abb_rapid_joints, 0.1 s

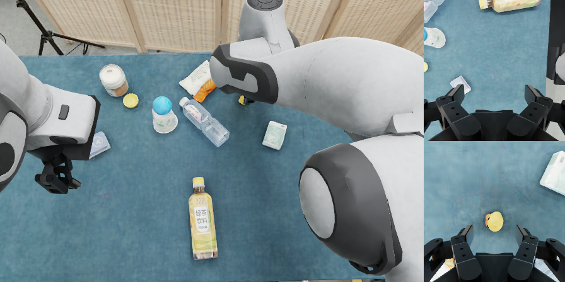R joints 9 39 7 -97 -6 135 56, 648 -67 62, -1 1 -100, -99 -14 1, 60. L joints 0 -40 1 -154 -1 113 44, 327 251 299, -2 -2 -100, -100 -4 2, 85. Camera 166 -6 836, 38 3 -93, 8 -100 0
T_ROB_R: MoveAbsJ [9.2,38.9,7.1,-97.1,-5.9,135.2,56.0], vmax, fine, tool0;
T_ROB_R: g_MoveTo 59.9;
T_ROB_L: MoveAbsJ [0.1,-40.2,1.0,-154.1,-1.0,113.0,44.2], vmax, fine, tool0;
T_ROB_L: g_MoveTo 85.0;

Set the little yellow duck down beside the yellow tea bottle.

T_ROB_R: MoveAbsJ [9.4,39.4,6.9,-97.0,-6.1,135.6,56.2], vmax, fine, tool0;
T_ROB_R: g_MoveTo 60.1;
